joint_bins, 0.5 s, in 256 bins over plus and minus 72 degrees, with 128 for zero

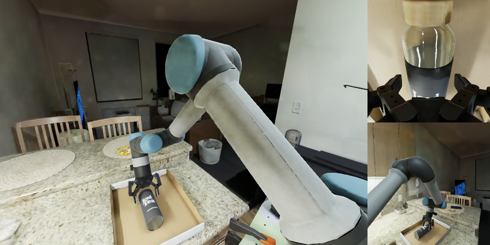R joints -172 -43 91 -116 -84 14, 549 233 -63, -38 4 -93, -13 -99 1, 85. Camera 11 422 466, 77 -56 -29, -59 -81 1

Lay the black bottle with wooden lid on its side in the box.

128 117 126 141 128 128 255
